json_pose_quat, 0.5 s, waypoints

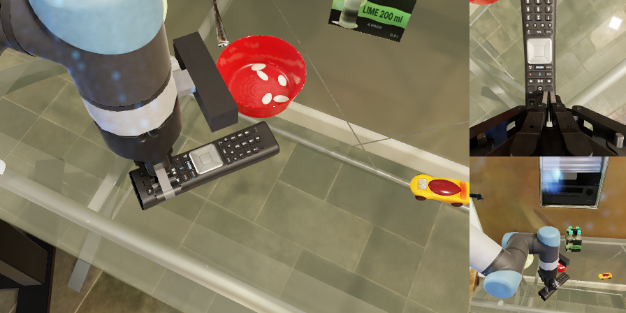R 480 -80 65, -1 0 -100, 35 -94 -1, 1. Camera 553 -310 558, 3 45 -89, 100 -7 0
{"arm": {"position": [0.480, -0.080, 0.065], "rotation": [0.002, -0.984, -0.177, 0.003], "gripper": 0.001}}

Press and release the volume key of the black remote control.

{"arm": {"position": [0.482, -0.080, 0.103], "rotation": [0.000, -0.984, -0.178, 0.002], "gripper": 0.081}}
